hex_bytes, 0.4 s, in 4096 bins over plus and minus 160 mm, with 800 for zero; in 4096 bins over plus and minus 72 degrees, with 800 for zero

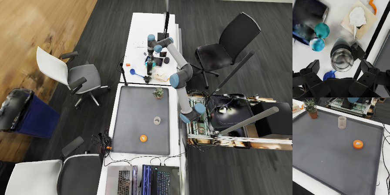R 52 1213 1137, 0 100 0, 28 -1 -96, 85. Camera 1502, 0 89 45, 100 0 0

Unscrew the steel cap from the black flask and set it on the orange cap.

800800800800800800011
